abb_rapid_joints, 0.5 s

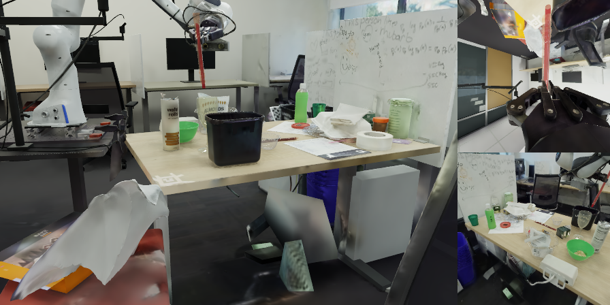R joints -7 22 5 -99 -63 84 125, 538 -270 410, -36 -86 -35, 92 -38 1, 11. Camera 451 -1581 382, 14 95 -27, 99 -14 0
MoveAbsJ [-7.2,22.3,5.2,-99.3,-63.1,83.7,125.4], vmax, fine, tool0;
g_MoveTo 11.0;

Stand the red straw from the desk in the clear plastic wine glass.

MoveAbsJ [-5.8,25.5,5.6,-95.4,-61.8,79.8,125.8], vmax, fine, tool0;
g_MoveTo 10.2;
